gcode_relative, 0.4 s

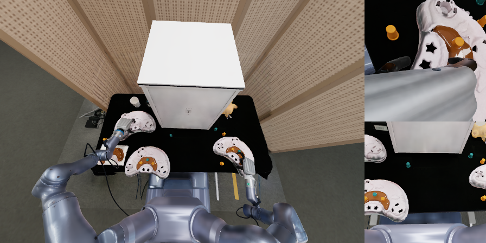R 263 -439 46, 39 50 -77, 89 -42 17, 67, tips 4 95 120, -6 151 141, -14 88 86, -30 82 72, -47 87 67. L 498 353 76, -2 -20 -98, 100 5 -4, 74, tips -14 93 131, -8 152 141, 8 84 88, 24 83 75, 41 91 65. Camera 222 -24 901, 37 -1 -93, 0 -100 2

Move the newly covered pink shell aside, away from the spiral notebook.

T1 G91 G1 X0.3 Y0.2 Z0.1 A0.0 B0.0 C-0.3 S65.4
T2 G91 G1 X-0.2 Y0.2 Z-0.3 A0.0 B0.0 C0.0 S37.5
T2 M100 (thumb) 0.2 4.0 -4.0
T2 M100 (index) 1.4 -6.1 0.3
